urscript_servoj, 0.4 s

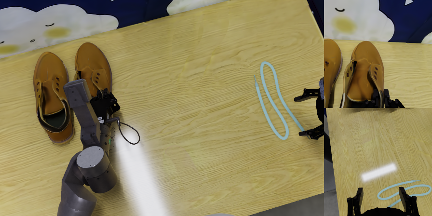R joints -87 66 87 -115 37 9 80, 255 -350 209, 15 60 -79, 97 -24 0, 70. L joints -6 19 39 -114 -54 33 49, 474 63 79, 82 -20 -54, -10 -97 22, 11. Camera 104 12 1051, 29 -8 -95, -27 -96 0
servoj([-1.5208, 1.1506, 1.5164, -2.0047, 0.6516, 0.1616, 1.3902]) # right
rq_move(1) # right
servoj([-0.1108, 0.3323, 0.6817, -1.9861, -0.9348, 0.5771, 0.8602]) # left
rq_move(216) # left

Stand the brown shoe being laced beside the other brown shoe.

servoj([-0.1082, 0.3350, 0.6861, -1.9773, -0.9267, 0.5656, 0.8514]) # left
rq_move(144) # left
